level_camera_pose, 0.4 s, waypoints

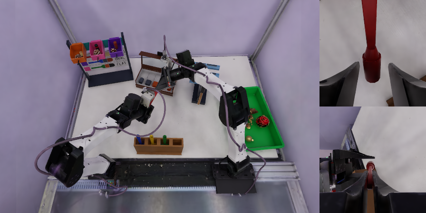R -34 771 533, -92 39 -5, 32 81 50, 7. L -98 855 436, 42 68 60, 80 3 -59, 51. Camera 973, -2 88 48, 100 3 0
R492693383408539495532581550007 L476714359542568560580503441051

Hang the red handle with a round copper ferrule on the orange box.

R492693383408539495532581550000 L476714359541568561581504442051
